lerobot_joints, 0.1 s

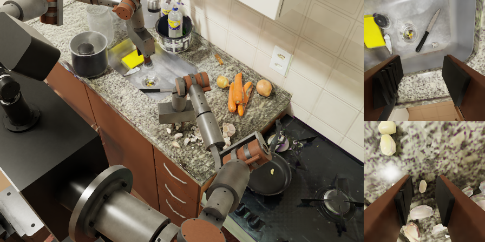R joints -33 98 35 -56 40 85 7, 441 44 152, 12 17 -98, 81 -59 0, 26. L joints -146 -53 159 -93 -62 86 -51, 541 342 235, 6 -1 -100, -22 -98 0, 46. Camera -138 -552 1285, 42 42 -80, 71 -71 0
{"right_j1.pos": -33.1, "right_j2.pos": 98.0, "right_j3.pos": 34.9, "right_j4.pos": -55.5, "right_j5.pos": 40.0, "right_j6.pos": 84.8, "right_j7.pos": 7.2, "right_grip.pos": 36, "left_j1.pos": -145.9, "left_j2.pos": -52.6, "left_j3.pos": 159.5, "left_j4.pos": -93.1, "left_j5.pos": -61.8, "left_j6.pos": 86.2, "left_j7.pos": -50.7, "left_grip.pos": 64}

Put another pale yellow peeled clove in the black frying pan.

{"right_j1.pos": -33.7, "right_j2.pos": 98.3, "right_j3.pos": 34.8, "right_j4.pos": -54.2, "right_j5.pos": 39.6, "right_j6.pos": 83.7, "right_j7.pos": 6.5, "right_grip.pos": 37, "left_j1.pos": -145.9, "left_j2.pos": -52.6, "left_j3.pos": 159.5, "left_j4.pos": -93.1, "left_j5.pos": -61.8, "left_j6.pos": 86.2, "left_j7.pos": -50.7, "left_grip.pos": 64}
